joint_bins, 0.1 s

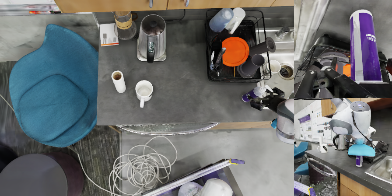R joints 44 -38 -107 -131 21 153 -96, 348 -481 99, 70 8 -71, -12 99 0, 88. Camera 298 128 1107, 22 -10 -97, -38 -92 0

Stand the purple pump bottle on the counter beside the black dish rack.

117 131 134 127 128 122 127 254
